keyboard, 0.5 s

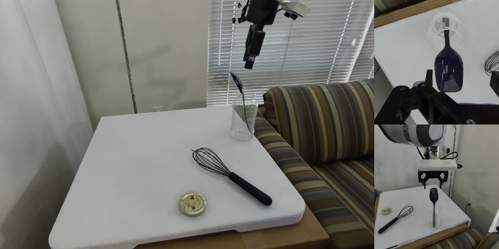R 178 168 651, -15 99 5, -17 2 -99, 77. Camera 433, -1 50 87, 100 3 0

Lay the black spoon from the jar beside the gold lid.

> r1 w12 q2 x1
